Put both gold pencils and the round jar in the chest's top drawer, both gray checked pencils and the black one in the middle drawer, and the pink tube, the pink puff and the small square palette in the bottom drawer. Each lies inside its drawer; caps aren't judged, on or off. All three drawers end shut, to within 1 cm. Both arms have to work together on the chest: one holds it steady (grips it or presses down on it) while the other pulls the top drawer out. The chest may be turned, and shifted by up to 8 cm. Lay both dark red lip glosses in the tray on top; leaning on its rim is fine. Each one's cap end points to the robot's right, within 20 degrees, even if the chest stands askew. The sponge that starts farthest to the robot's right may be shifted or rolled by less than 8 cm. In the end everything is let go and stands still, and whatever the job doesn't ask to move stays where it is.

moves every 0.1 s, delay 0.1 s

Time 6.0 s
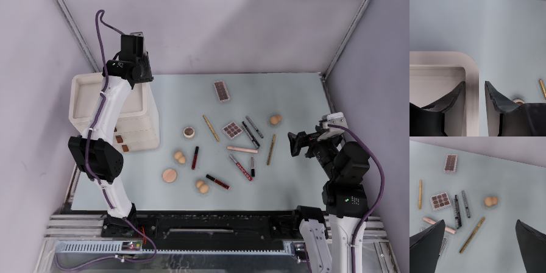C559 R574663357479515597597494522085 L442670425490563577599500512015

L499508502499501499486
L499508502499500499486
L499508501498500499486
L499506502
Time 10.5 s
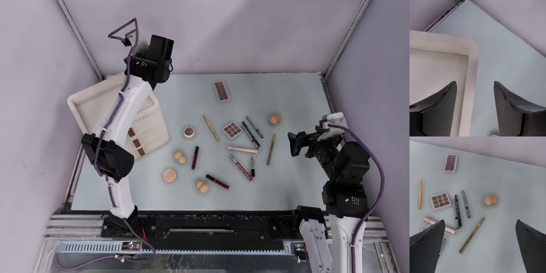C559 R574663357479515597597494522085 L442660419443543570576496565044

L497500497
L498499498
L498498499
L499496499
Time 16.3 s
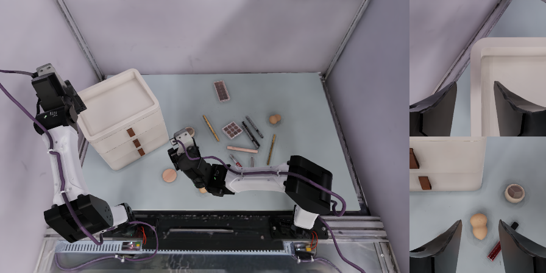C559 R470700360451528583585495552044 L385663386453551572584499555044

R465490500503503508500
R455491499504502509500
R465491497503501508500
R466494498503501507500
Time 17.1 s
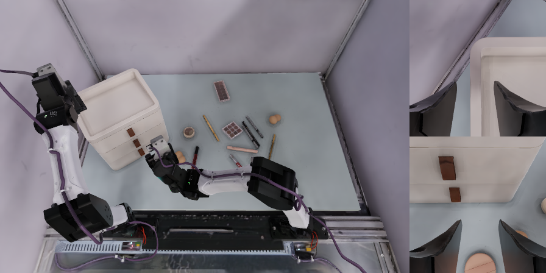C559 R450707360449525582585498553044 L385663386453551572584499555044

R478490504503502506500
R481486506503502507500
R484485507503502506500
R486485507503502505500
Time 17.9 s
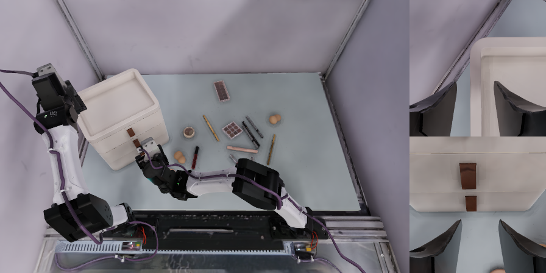C559 R442709361448522582584500554044 L385663386453551572584499555044

R492485505503501504500
R494485503503501504500
R494484503503501504500
R495485503503501504500
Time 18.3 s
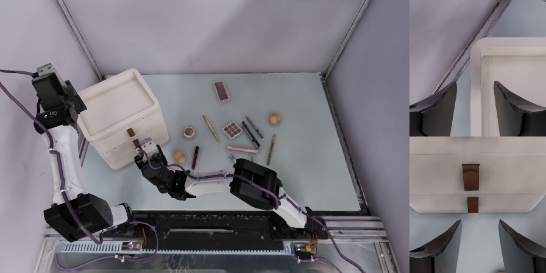C559 R441709362448521582584500554044 L385663386453551572584499555044

R496487503502501503500
R498491502
R500496501
hold
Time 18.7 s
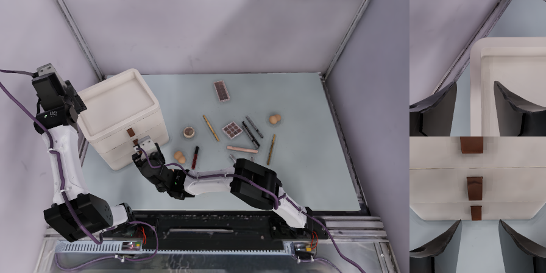C559 R440705362447518583584501554044 L385663386453551572584499555044

R502501500
hold
hold
hold
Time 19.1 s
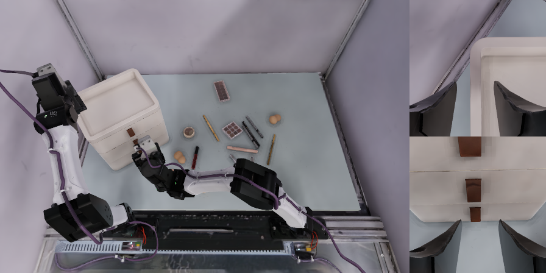C559 R440705363448518583585501553044 L385663386453551572584499555044

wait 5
L497506504
L495513508
L492519512
L491524516
L492517514
L492510513
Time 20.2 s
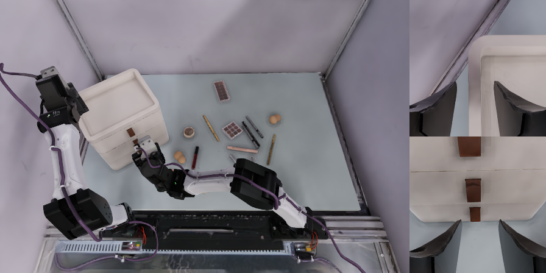C559 R440705363448518583585501553044 L384670388454554570583499555044

L493505511504501501500
L494503510504501501500
L496505508
L498503507502501501489
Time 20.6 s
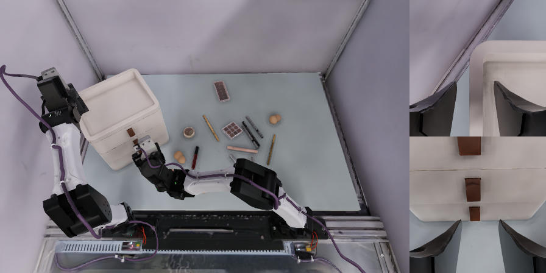C559 R440706363448518583585501553044 L382671390453552571583499556044

L498503506502501501489
L499503505502501501460
L499503505501502500467
L500502504501502500478
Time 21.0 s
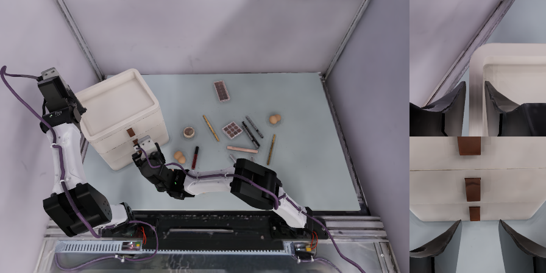C559 R440706363448518583585501553044 L382671390453551572583499555015

L499502503501501500486
L498502503501500500486
L499502502501500500486
L501502502
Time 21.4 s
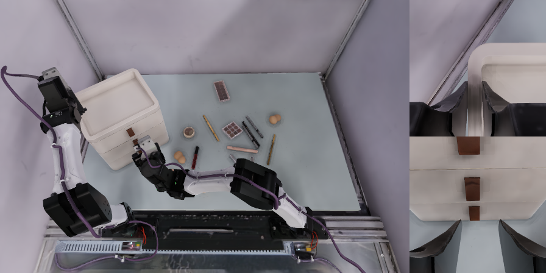C559 R440706363448518583585501553044 L382671391453551572584499555015

L502502501499501499490
L506502500498502498490
L509503500497503498490
L510503500497503498490
L512503499497504497490
L514503499496505497490
L516504498495506496490
L517504498495506496490
L519504498495506496490
L518503498495506496490
L518504498495506496490
L518504498495506496490
L518504498495506496490
L518504498495506496490
L518504498495506496490
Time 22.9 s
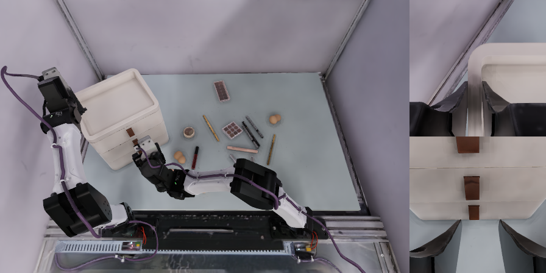C559 R440706362448519583585500553044 L382671391453551572584499554015

L517504497495506496490
L514504496496505497490
L510504496497504497490
L508504496497504498490
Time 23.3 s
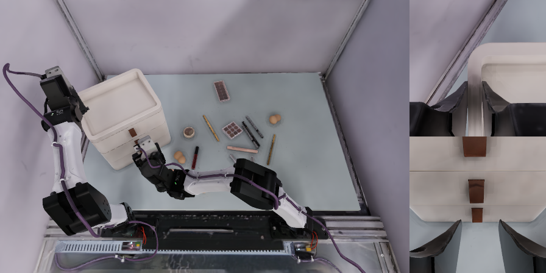C559 R440706362448519583585500553044 L385671391456553572585499553015

L507503496497503498490
L506503496498503498490
L505503497498502498490
L503503497
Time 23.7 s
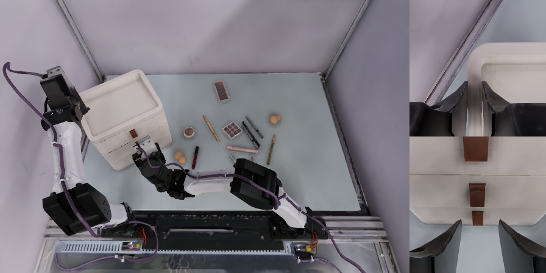C559 R440706362448519583585500553044 L386671391458554573586499551015

L501503497
L501503498
L500503498
L500502498
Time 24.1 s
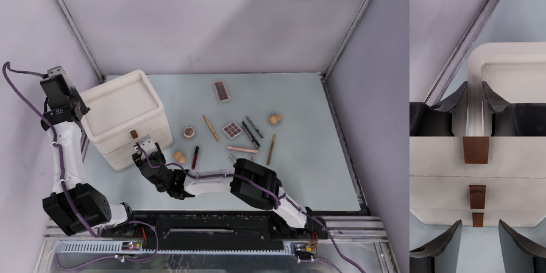C559 R440706362448519583585500553044 L386671391459555573587499550015

L500502498
L500502498
L500502499
L499502499
L499502499
L499502499
L499502499
L499502499
L497501500501499501530
L496501500502499502530
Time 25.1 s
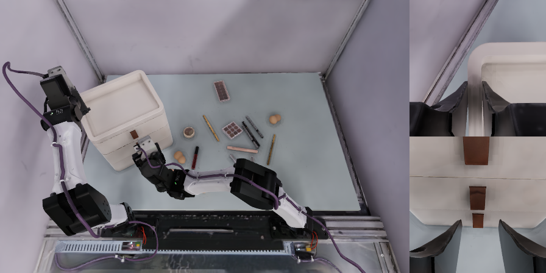C559 R440706362448519583585500553044 L387671391460555573587499549016

L495501500503499503527
L486493505507495506500
L483493507507494507500
L481492507506493507500
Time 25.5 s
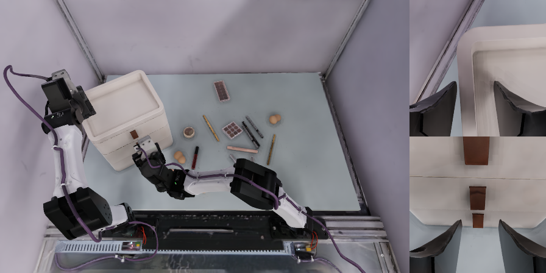C559 R440706362448519583585500553044 L391673389465557575589496545044

L480492507505493507500
L480493507505493507500
L480492507505492507500
L480492507504492507500
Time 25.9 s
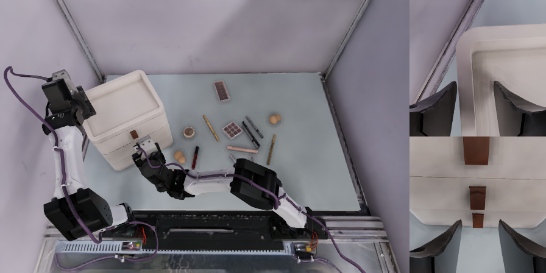C559 R440706362448519583585500553044 L391673390465555576590495544044

L482492506504493506500
L484493505503494506500
L487493504503495505500
L490493503502496504500
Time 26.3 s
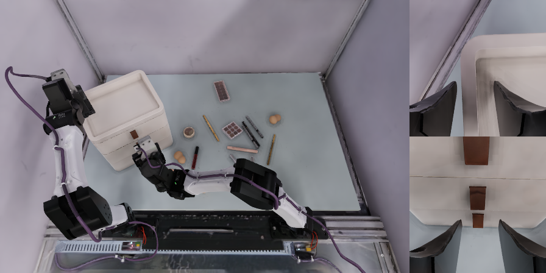C559 R440706362448519583585500553044 L388673391462553575588497547044

L493493502502497503500
L495494502502498503500
L497494501
L499494501
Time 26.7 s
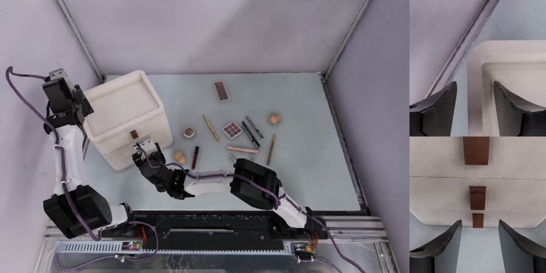C559 R440706362448519583585500553044 L386673391458552574587499550044

L500495501
L501495501
L501496501
L501497501
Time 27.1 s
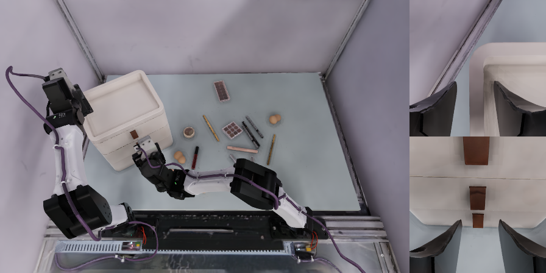C559 R440706362448519583585500553044 L386672391458552574587499550044

L501497501
L501497500
L502498500
L502498500
L502498500
L501498500
L501498500
L501498500
L501498500
L500498499
L500498499
R497501504500501500500
R494502507
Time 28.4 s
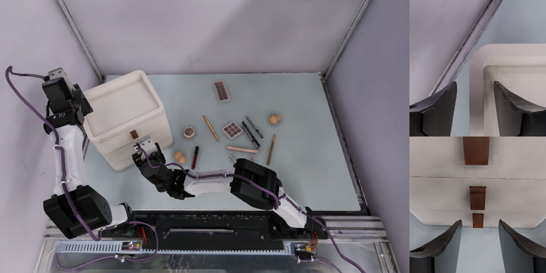C559 R440706362448519583585500553044 L386672391457551575587499550044

R490504511500502500500
R487504514500503500500
R485507515500504499500
R489514513499503498500
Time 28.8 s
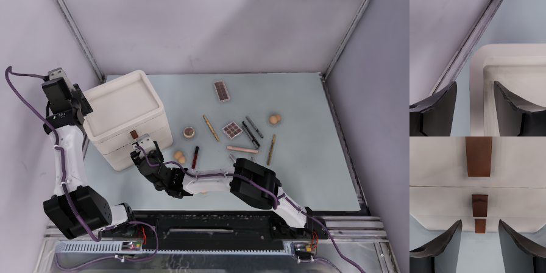C559 R437703364448516584585503552044 L386672391457551575587499550044

R492519512499503496495
R494519513499503496495
R493515514499502497500
R494513513500502498500
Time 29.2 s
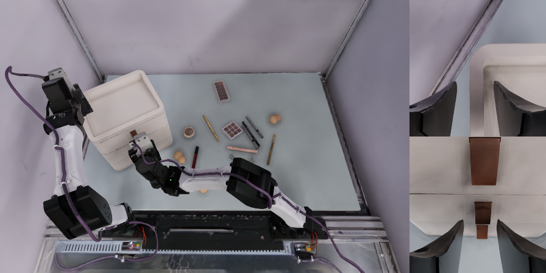C559 R436704366449518584586501551039 L386672391457551575587499550044

R494513512
R493513511
R492513508
R493512507
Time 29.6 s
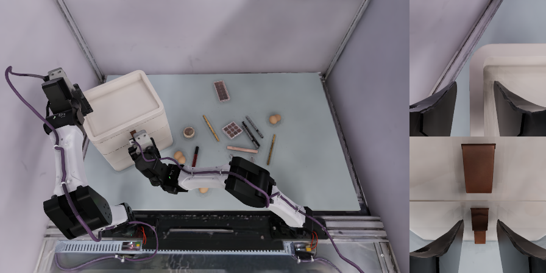C559 R436705368450517585586502551039 L386672391457551575587499550044

R494512506
R494512505
R495512505
R495512505
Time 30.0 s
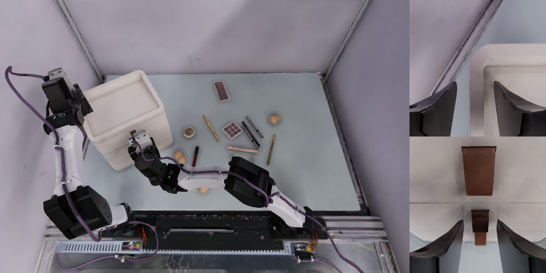C559 R435705369450517585586502550039 L386672391457551575587499550044

R497512505
R499509504
R500503502
R499497500
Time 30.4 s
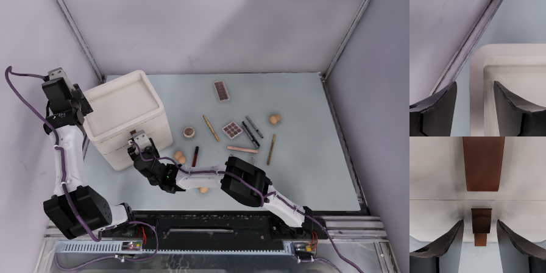C559 R435709370451519585587500550039 L386672391457551575587499550044

R499495499
R499497499
R500498499
hold
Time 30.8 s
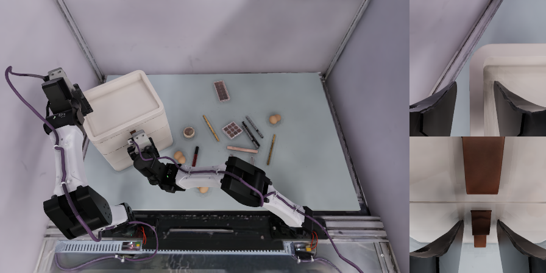C559 R434708370451519585587500550039 L386672391457551575587499550044

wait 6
R500499499500500500494
R500499500500500500494
R500499500500500500488
R500499500500500500488
R500499500500500500488
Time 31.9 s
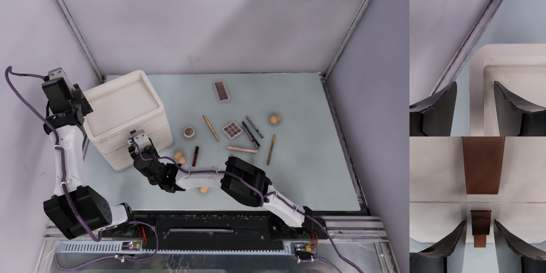C559 R434708370451519585587500550026 L386672391457551575587499550044

R500499500500500500488
R500499500500500500490
R500499500500500500493
R500499500500500500494
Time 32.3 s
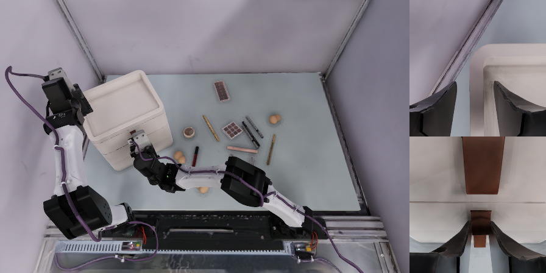C559 R434708370451519585587500550019 L386672391457551575587499550044

R500499500500500500494
R502499497500500500504
R503499494
R509500486
R515500479
R522500467
R527500459
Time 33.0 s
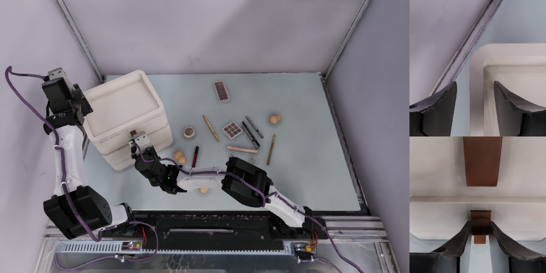C559 R436708366450519585586500551019 L386672391457551575587499550044

R523500465
R524500464
R525500462
R526500461
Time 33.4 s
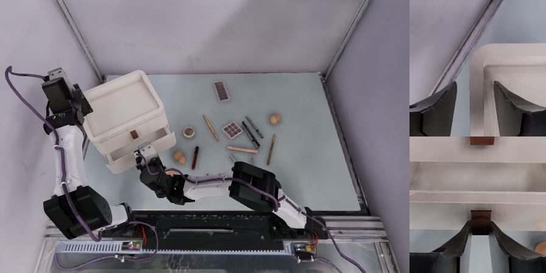C559 R442708356450519585586500551019 L386672391457551575587499550044

R528500458
R526500461
R524500465
R521500469500502501500
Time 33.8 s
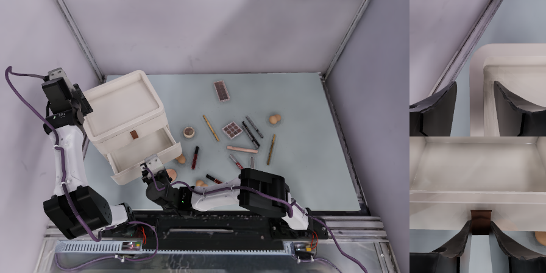C559 R449708345450519585586500551019 L386672391457551575587499550044

R519500474
R518499477
R515500483
R513499486
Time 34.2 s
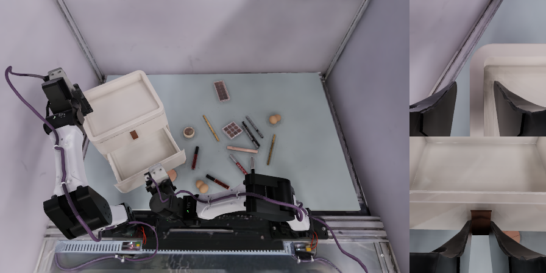C559 R452708339451519585586500550019 L386672391457551575587499550044

R512499487
R511499489
R510499491
R509499493
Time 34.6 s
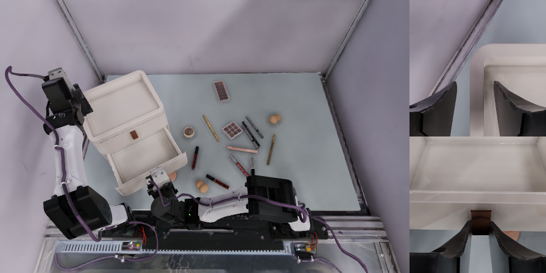C559 R453708337451519585586500550019 L386672391457551575587499550044

R509499493
R508499495
R506499498
R504499501
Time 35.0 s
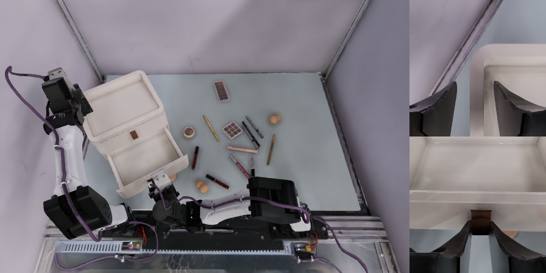C559 R454708335450519585586500551019 L386672391457551575587499550044

R505499500500502500527
R505498500500502500527
R506495497500502500522
R507495495
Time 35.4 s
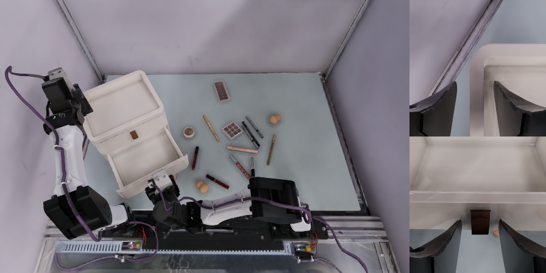C559 R454707334451518585587501550046 L386672391457551575587499550044

R507498496
R506501498
R504505501
R504507502
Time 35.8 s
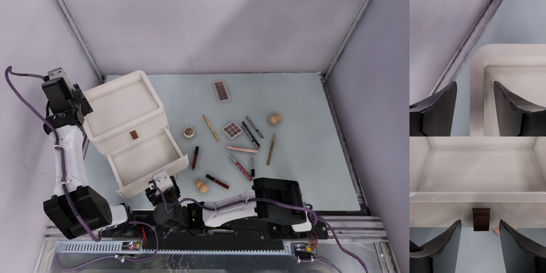C559 R455705333451517585587502550046 L386672391457551575587499550044

R503507502
R503506502
R502505502
R501504502
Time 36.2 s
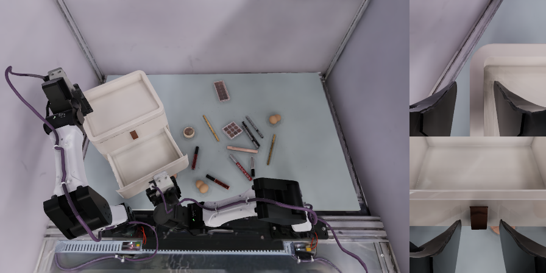C559 R456706333451518585587500549046 L386672391457551575587499550044

R500502502
R500501502
R500501501
hold
R502500496499499499500
R505500492
R515500489497497498500
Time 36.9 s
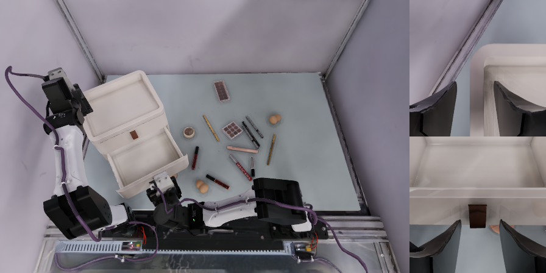C559 R457707333452519585587499549046 L386672391457551575587499550044

R524497487496496498500
R533495494494496498500
R536494501493496499500
R532499506493496498500
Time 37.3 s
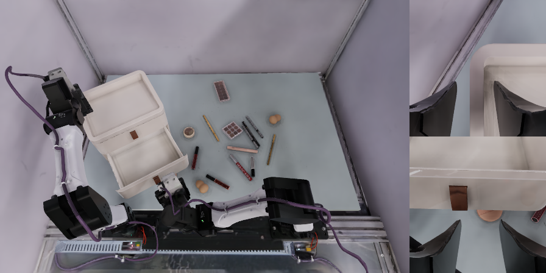C559 R467706331451524584586498550046 L386672391457551575587499550044

R532506513493496497500
R531510520492497496500
R533511523492497496500
R521506515494497498500
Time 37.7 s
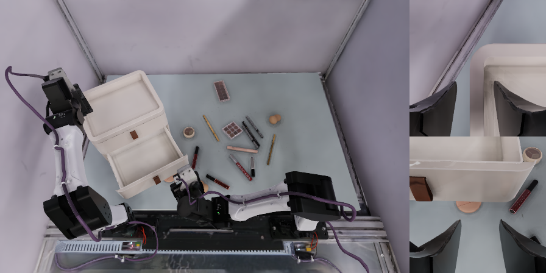C559 R479708337453531583587497550046 L386672391457551575587499550044

R519505514494496499500
R519506516494496498500
R526510522493496496500
R520505519495497498500
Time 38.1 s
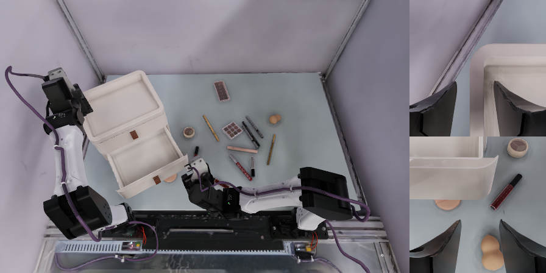C559 R488710344455536582588499548046 L386672391457551575587499550044

R518504518495496497500
R518506517495495497500
R524509523494495496500
R519507519495496497500
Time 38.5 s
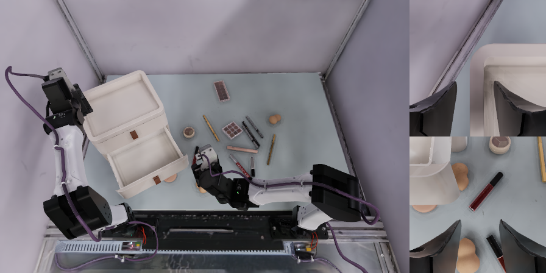C559 R496712352458541581589499546046 L386672391457551575587499550044

R517505518496496497500
R516505518496494497500
R522507523495495496500
R518505520496496497500
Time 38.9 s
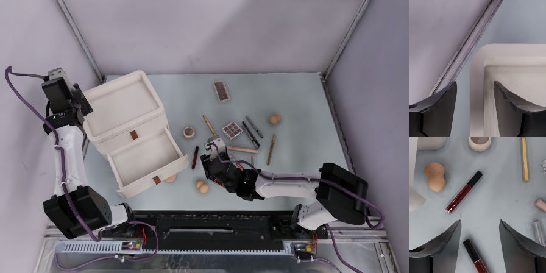C559 R504714360461545580590499544046 L386672391457551575587499550044

R516504518496495497500
R516505518496494497500
R522506523495494497500
R518504520497495498500
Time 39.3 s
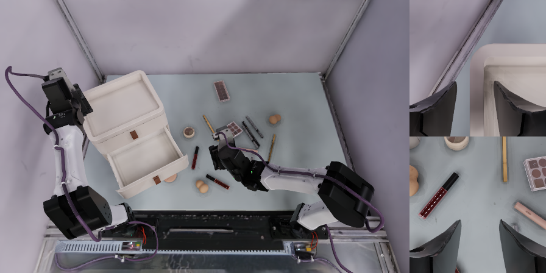C559 R512715368464550579591498542046 L386672391457551575587499550044

R516504518497494498500
R515504518497493499500
R521505523496493498500
R517504520497495499500
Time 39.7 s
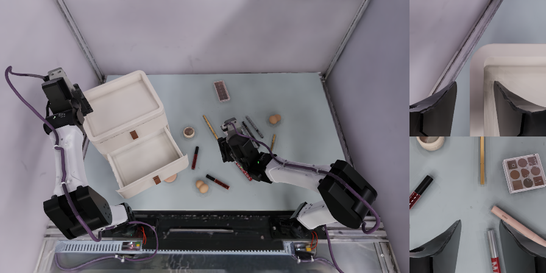C559 R521717375467553578591498540046 L386672391457551575587499550044

R515504519497493499500
R513504521497493499500
R518505527496493499500
R513503524497494499500
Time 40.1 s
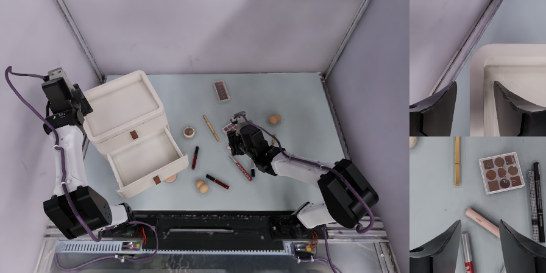C559 R531719381469557576592498539046 L386672391457551575587499550044

R510500525498493500500
R507496528500492500500
R510495532500493501500
R512496530500494500500
